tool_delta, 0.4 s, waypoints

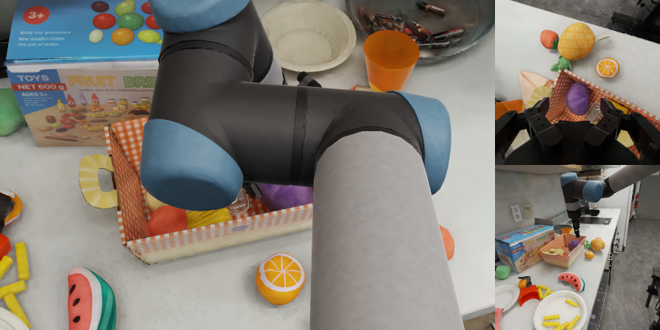R 40 625 434, 28 95 9, -76 28 -59, 85. Camera 775, 0 82 57, 100 0 0

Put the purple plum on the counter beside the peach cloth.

R449513506500504477501
